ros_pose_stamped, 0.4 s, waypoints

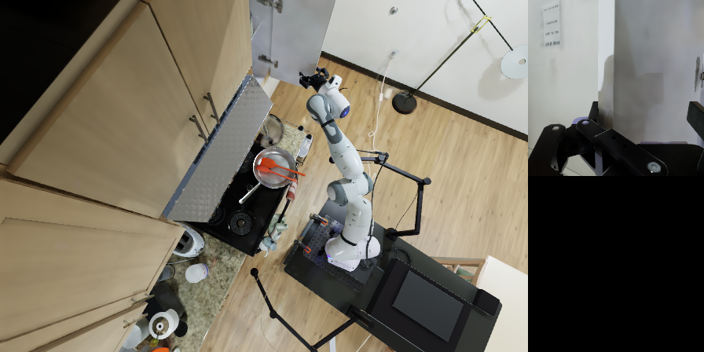R 696 -645 730, 86 -45 -23, 47 88 0, 89. Camera 377 250 1961, 14 -22 -97, -83 -55 0
pose: {position: {x: 0.6958, y: -0.6454, z: 0.7304}, orientation: {x: 0.191, y: 0.761, z: -0.148, w: 0.603}}
gripper: {position: 0.0886}

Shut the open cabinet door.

pose: {position: {x: 0.6959, y: -0.5599, z: 0.7334}, orientation: {x: 0.165, y: 0.763, z: -0.133, w: 0.610}}
gripper: {position: 0.0884}
